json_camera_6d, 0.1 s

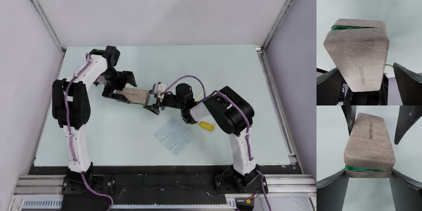R -49 -27 1013, -96 -16 25, 22 -94 26, 67. L -130 -57 1019, 26 49 84, 29 -86 41, 86. Camera 950, -2 -51 -86
{"right": {"position": [-0.049, -0.027, 1.013], "rotation": [-0.194, -0.307, -0.932, 0.224, -0.938, 0.263], "gripper": 0.067}, "left": {"position": [-0.130, -0.057, 1.019], "rotation": [-0.923, -0.133, 0.362, 0.287, -0.864, 0.414], "gripper": 0.086}}

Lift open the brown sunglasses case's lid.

{"right": {"position": [-0.051, -0.027, 1.011], "rotation": [-0.192, -0.301, -0.934, 0.222, -0.940, 0.258], "gripper": 0.026}, "left": {"position": [-0.130, -0.065, 1.022], "rotation": [-0.924, -0.124, 0.362, 0.268, -0.884, 0.382], "gripper": 0.087}}
